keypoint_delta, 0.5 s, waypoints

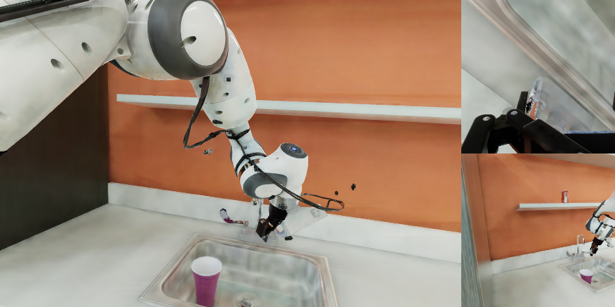R 169 375 740, 2 89 45, -85 26 -46, 87. Camera 450, 1 15 99, 100 -6 0

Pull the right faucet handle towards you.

R471501492510504491494500501
